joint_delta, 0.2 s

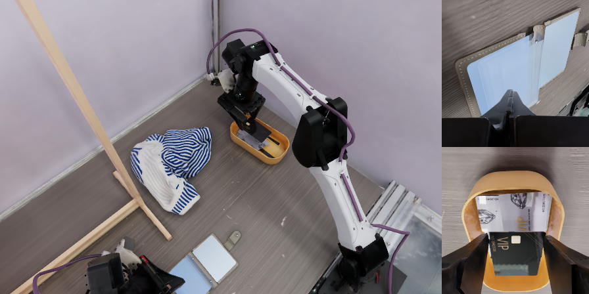R joints -15 145 143 -79 -2 -19, 471 -435 73, 16 1 -99, 6 -100 0, 53. L joints -31 110 63 -14 32 -37, 286 7 31, 7 -67 -74, -7 -75 66, 0. Camera 148 6 759, 38 -39 -84, -71 -70 0

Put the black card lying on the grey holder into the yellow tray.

R501508470527502506493 L500501496490485502501
